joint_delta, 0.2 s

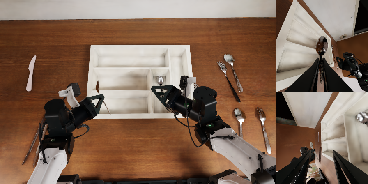R joints 19 77 26 29 -31 66, 318 -45 155, 58 75 -33, -3 -38 -93, 55. L joints 2 62 19 16 39 -43, 305 155 140, 71 -60 -37, -5 -57 82, 10. Camera 30 35 886, 37 -2 -93, -2 -100 1

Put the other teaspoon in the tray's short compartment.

R474616439780305656512 L445653507739644256490
